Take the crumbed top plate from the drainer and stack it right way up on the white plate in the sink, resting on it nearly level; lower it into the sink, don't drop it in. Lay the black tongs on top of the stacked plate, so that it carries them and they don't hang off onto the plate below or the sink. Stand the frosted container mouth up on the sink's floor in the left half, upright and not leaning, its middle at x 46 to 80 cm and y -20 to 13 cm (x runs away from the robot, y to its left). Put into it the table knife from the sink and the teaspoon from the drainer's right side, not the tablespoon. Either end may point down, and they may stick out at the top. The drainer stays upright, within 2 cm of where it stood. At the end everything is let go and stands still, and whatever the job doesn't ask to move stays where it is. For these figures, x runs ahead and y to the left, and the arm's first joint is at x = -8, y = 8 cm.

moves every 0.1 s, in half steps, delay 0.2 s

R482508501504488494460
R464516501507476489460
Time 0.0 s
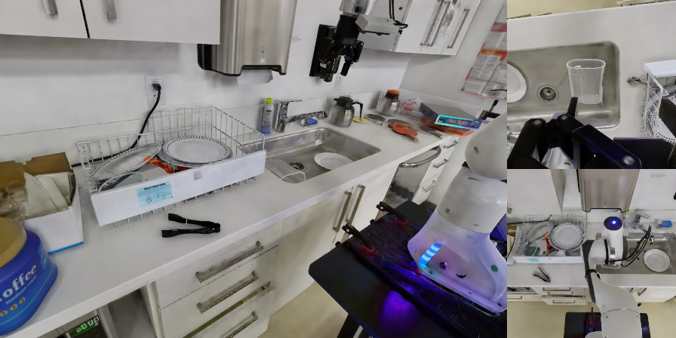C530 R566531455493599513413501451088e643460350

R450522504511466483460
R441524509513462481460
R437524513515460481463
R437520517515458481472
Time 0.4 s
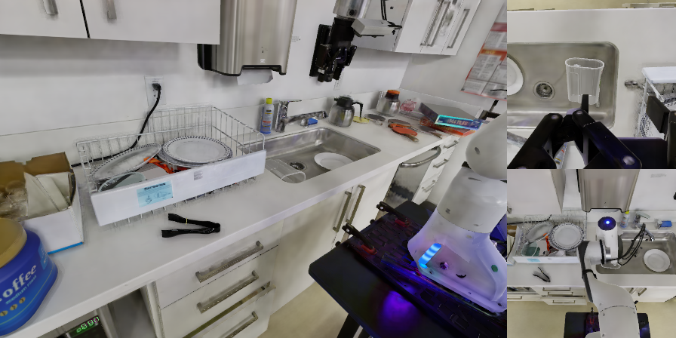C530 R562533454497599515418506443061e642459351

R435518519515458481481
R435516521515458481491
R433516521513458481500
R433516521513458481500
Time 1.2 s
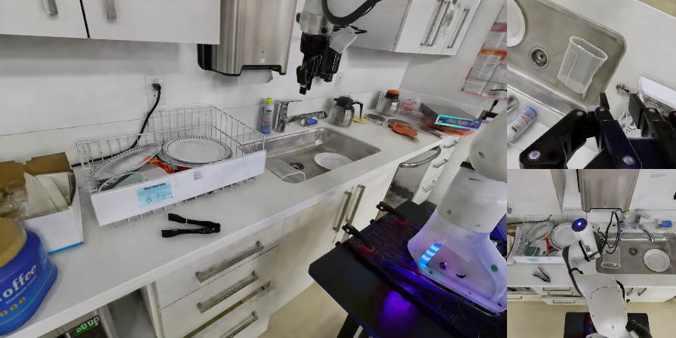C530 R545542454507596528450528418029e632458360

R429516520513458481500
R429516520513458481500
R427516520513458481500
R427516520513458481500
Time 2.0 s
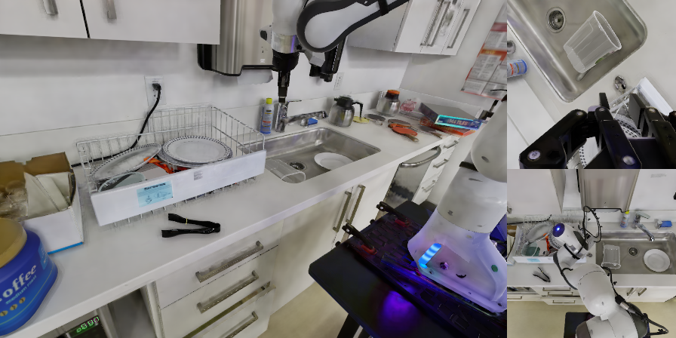C530 R528550455512590543493544410029e621459369

R421518516515456481500
R419520517513454481500
R413522519514452479500
R411526519514450477500
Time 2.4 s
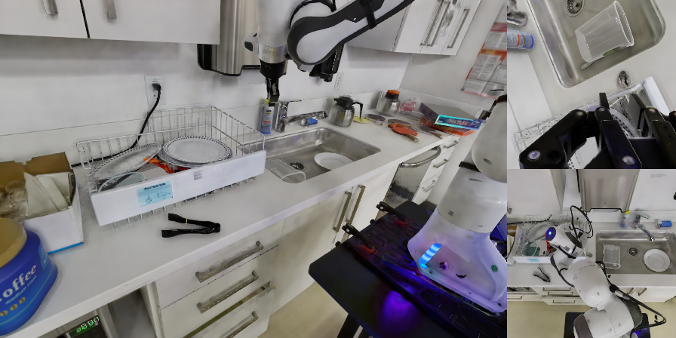C530 R519553455511585551516549415029e616461373

R411528521514450477500
R411530521514450479500
R416532523514454479500
R420532524513456481500
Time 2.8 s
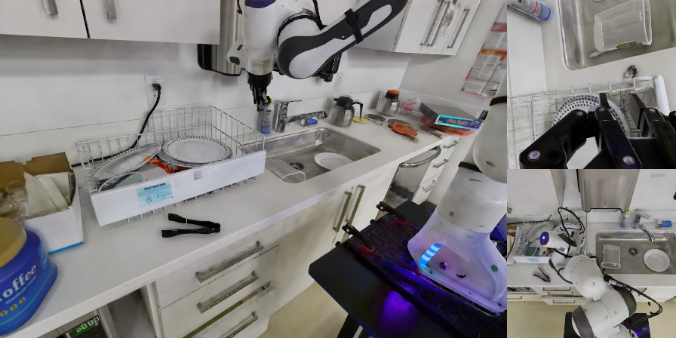C530 R509558456507580559542551425029e609464378

R424532524513458481500
R428532526513458483500
R432532526511462483500
R436534527511464485500
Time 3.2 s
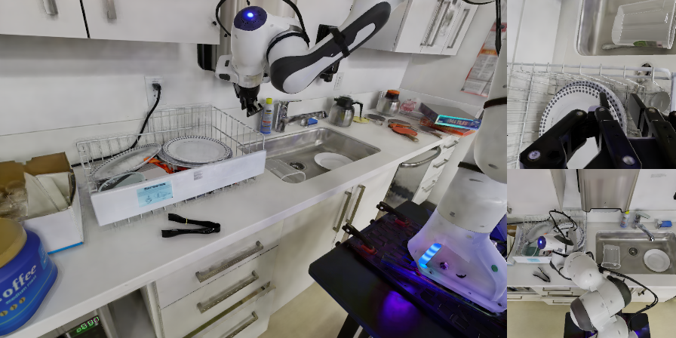C530 R500564458502576565562550440029e603467382

R440536529511466487500
R444536531511468487500
R445548537511466485500
R441558541511462485500
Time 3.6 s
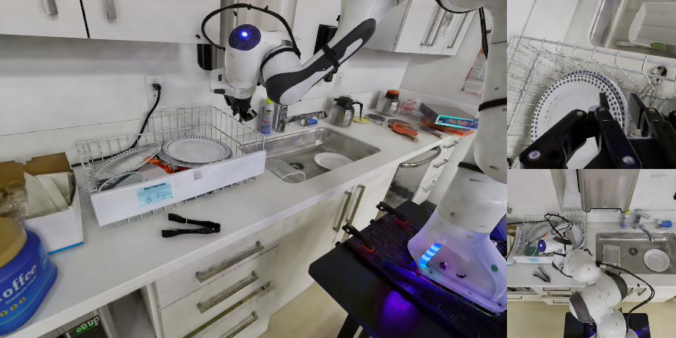C530 R493571461497573569575547454029e598471386

R441570545511462485500
R446580546511464485500
R455558538507474489500
R460560531506482494500
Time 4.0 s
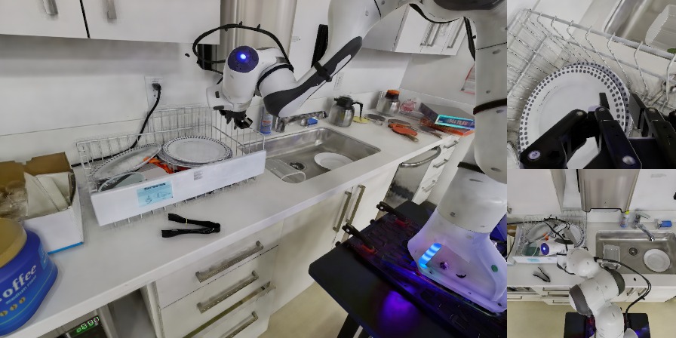C530 R488580465491570571586542470029e593476391

R464554529506486498500
R470548524506488500500
R474546524504492502500
R478540522
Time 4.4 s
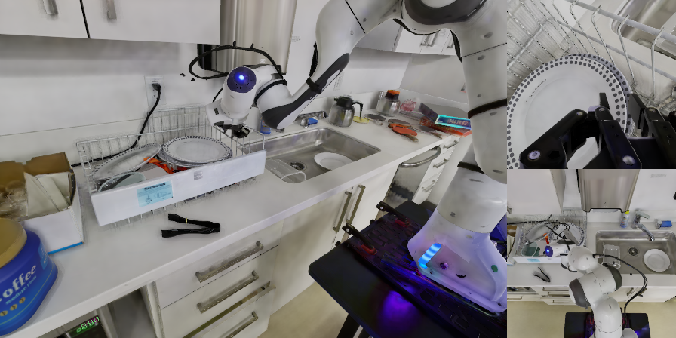C530 R485591468488569571590537479029e588482395

R480532520
R479526518
R479520514502500506500
R481516514502500506500
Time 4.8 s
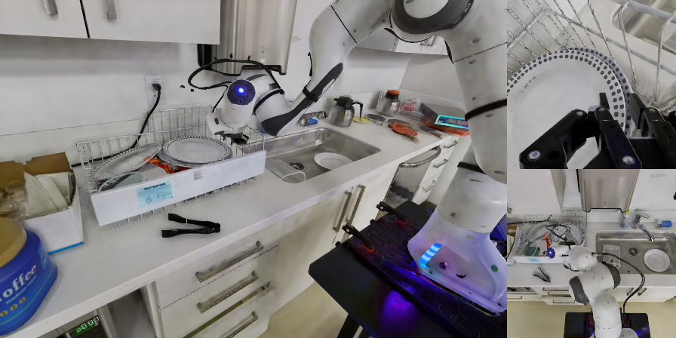C530 R485598470488569571591536481029e585485398

R481514514502498506500
R481514514502498506500
R483514513502498506500
R483510513502500506500
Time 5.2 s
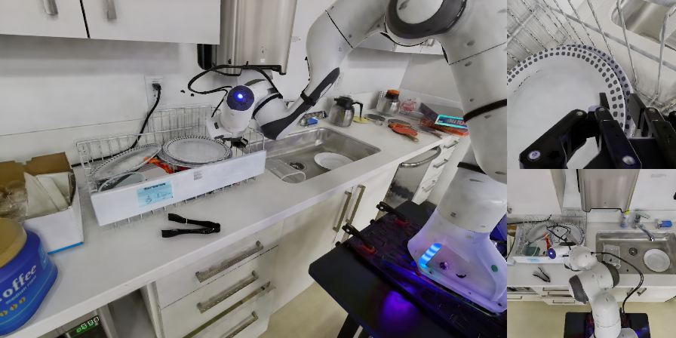C530 R485601471488569571591536481029e583487399

R483504511502500506500
R481498510502500506500
R483494509502498506500
R483492509502498506500
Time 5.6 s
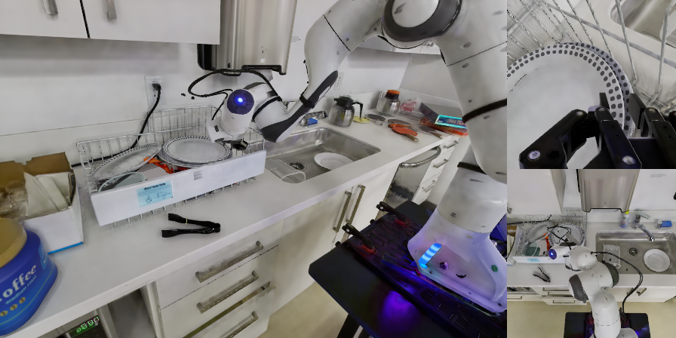C530 R485604471488569571591536481029e583489399

R487494507
R490498505
R494500502
hold
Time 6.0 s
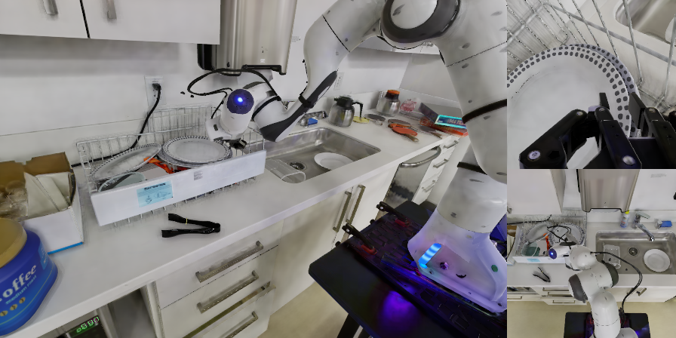C530 R483603472486568572590538482029e582489399

hold
hold
hold
hold
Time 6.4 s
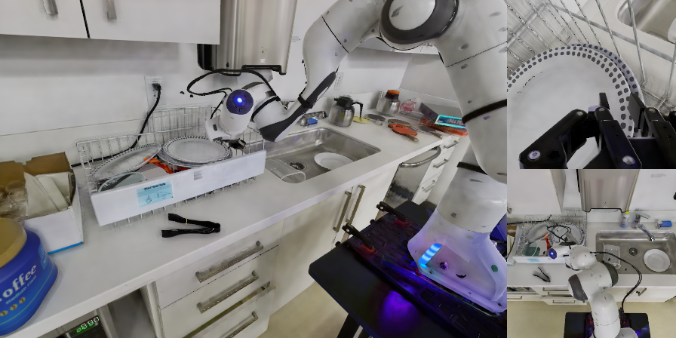C530 R482603473485568572590539482029e582490400

R510516501
R518532503502500498500
R518544505
R518550503502502496500
R506546500
R494538500
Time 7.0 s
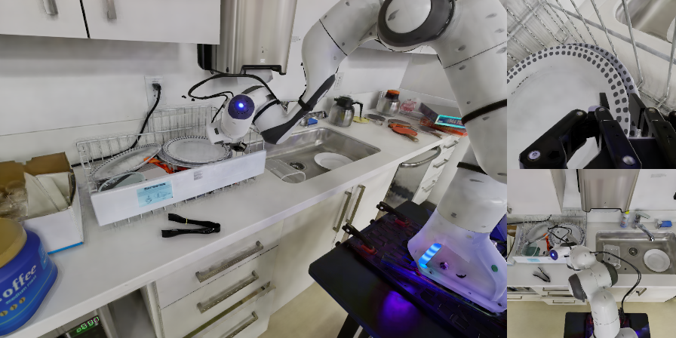C530 R484607474486567573591539482029e581491400

R486528501
R482522505
R488514505
R493506507
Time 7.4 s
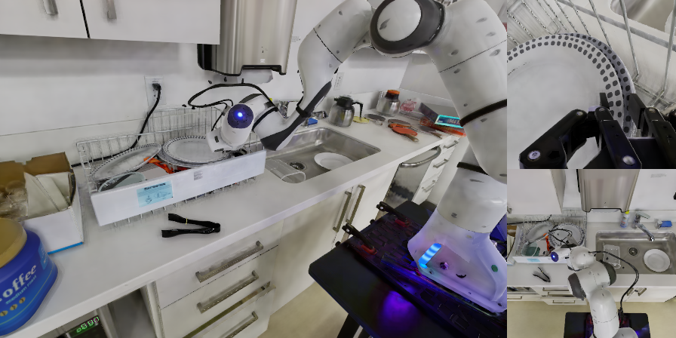C530 R484613473486568572591538482029e579494401

R496502504
R498498504
R500498504502502500470
R502498502502502500470
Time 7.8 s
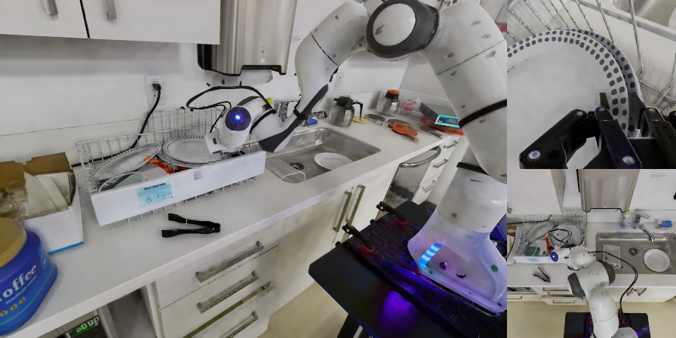C530 R482615473486568572591538482029e578496402

R502498502502502498474
R504500502502500498478
R504500502502500498478
R504500502500500498478
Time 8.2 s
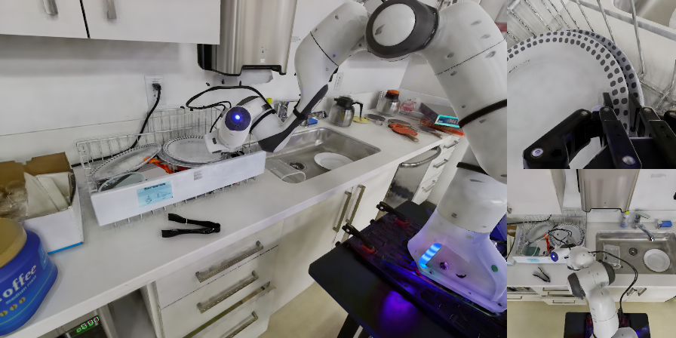C530 R482614474486567572591538482022e578496402

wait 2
R514492499500500500490
R522484498500500502490
R524468498503500508490
R526452496503502514490
R526432494504502528479
R523416492505500540481
R521406488504498550483
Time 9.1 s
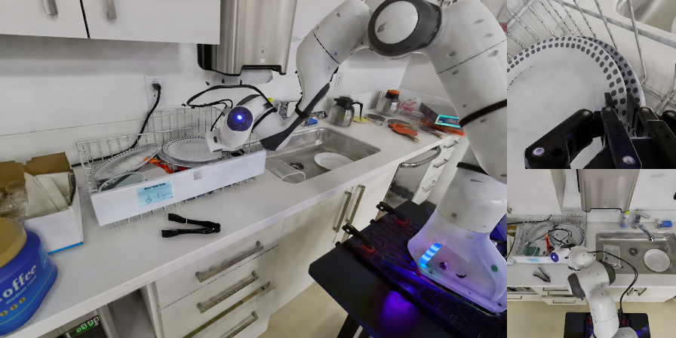C530 R482611475484565575589542483018e579494401

R519398482504498554486
R518396478502498556488
R518398476503498558491
R522402476502498556493
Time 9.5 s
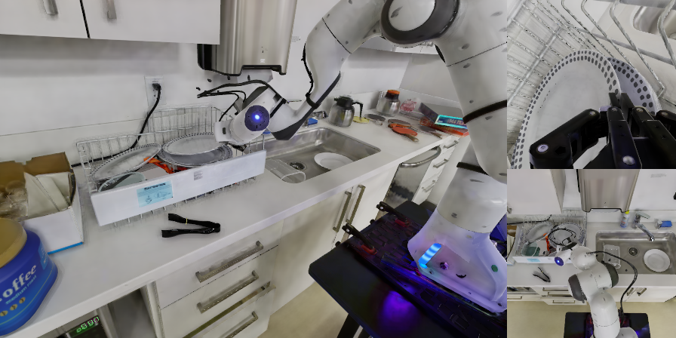C530 R482600477470554578576563486008e583488399

R526404478502498554495
R529402482502500550500
R525392484504502548500
R521384484505502544496
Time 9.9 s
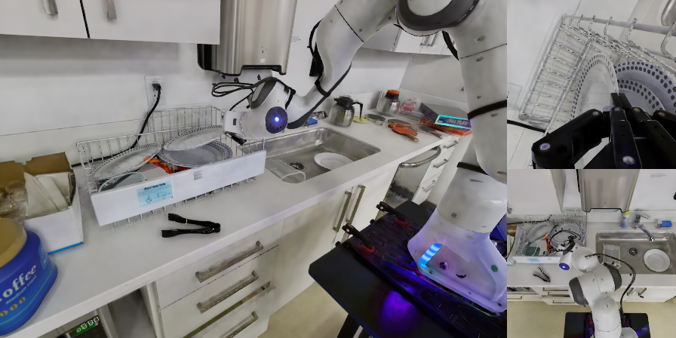C530 R481588476455541579557582490004e587482396

R521382484505502538496
R523408484502500528496
R523436484501500518496
R525458486501500510496
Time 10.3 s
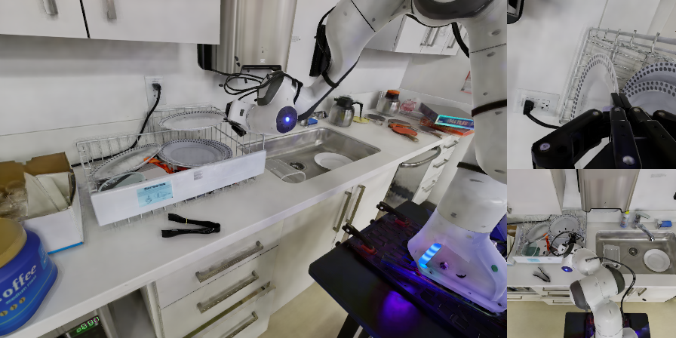C530 R481576475448530580540591492004e592477393

R523472488500502506496
R519476488
R519474490500502506496
R517474493
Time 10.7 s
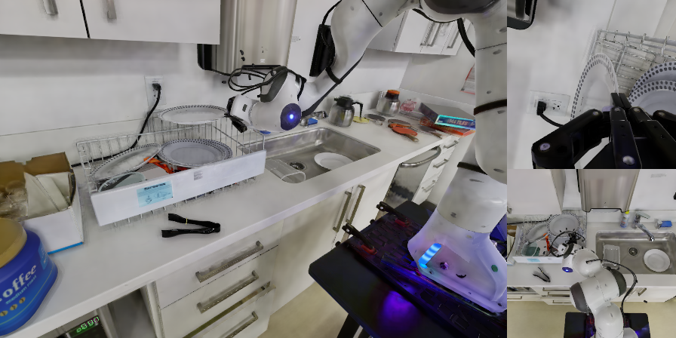C530 R482573475447528580537593492004e594475391

R514478495
R508486497
R502496498
hold
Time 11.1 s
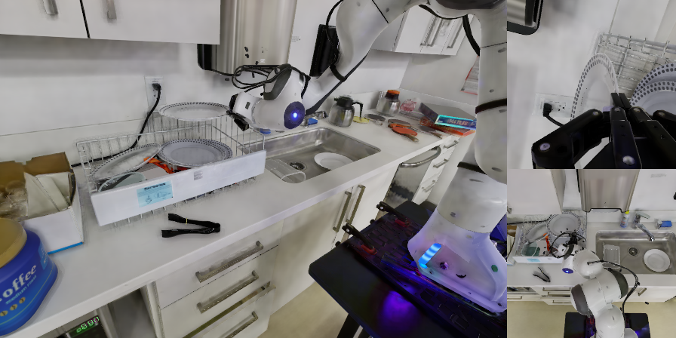C530 R484570474447527581535593492004e596473390

R496506500
R494506502
R494506502
R494504504
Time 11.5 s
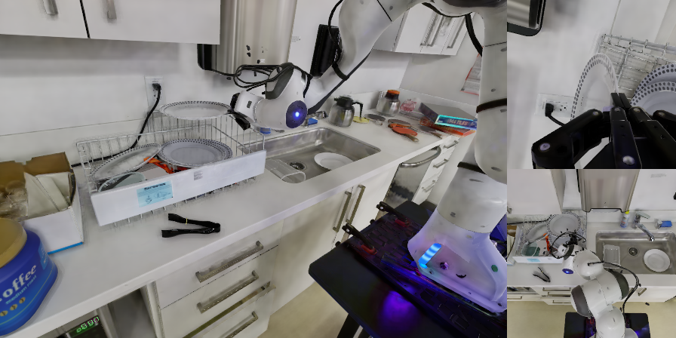C530 R485569473447526581535593492004e597473390

R494504502
R494506502
R494506502
R494504502
R494504502
R494502502
R494500502
R494498502
R496498502
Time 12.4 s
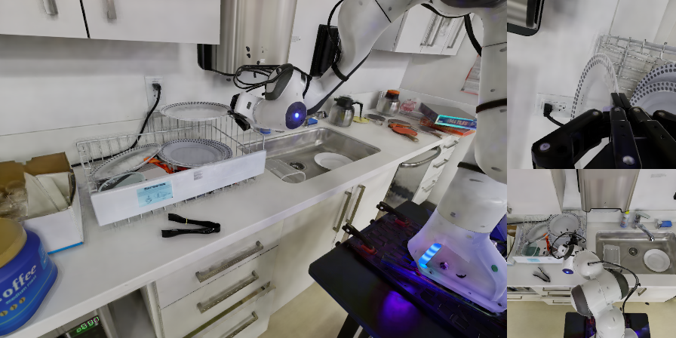C530 R485570473447527581535593492004e597473390

hold
hold
hold
hold
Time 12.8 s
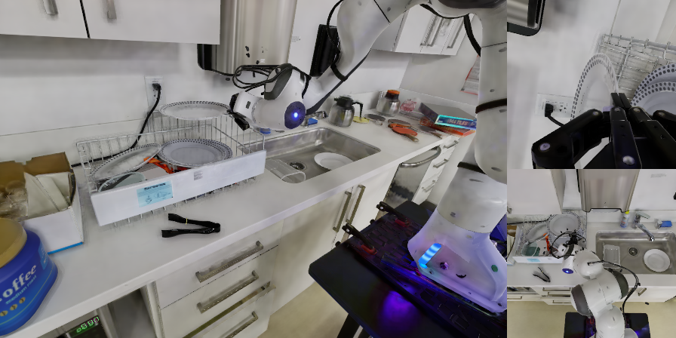C530 R484569474447526581535594492004e596473390

R530494502500506498496
R561488505500512498496
R589482509500520496496
R593480507500520496496
R607472504500524494496
R616468501502524494496
R627464502501528492496
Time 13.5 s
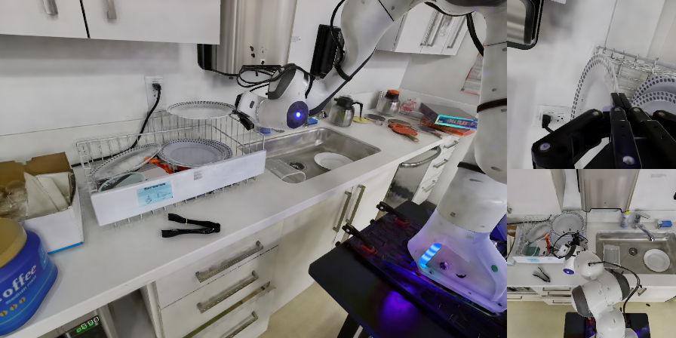C530 R490569476452527583534593489004e598472389

R612468499502522494496
R616470499501524492496
R620472498501524492496
R628472500501528492496
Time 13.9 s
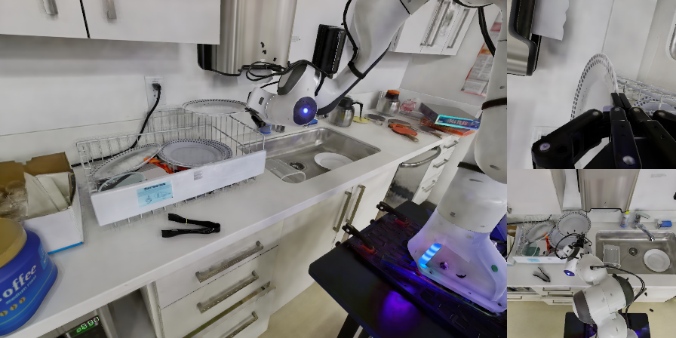C530 R502567478461528588534593486004e603468386

R610476497501522492496
R612480499501524492496
R616486501499526492496
R627492504499530492496
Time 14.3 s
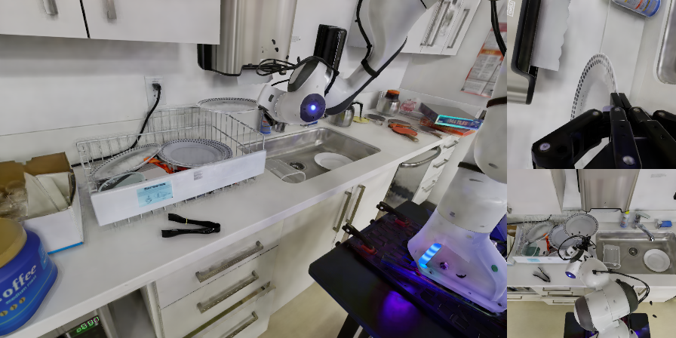C530 R515565479470528591534592482004e608465382

R604492500499524492496
R604498502499526492496
R606504502499528492496
R617510507497532492496
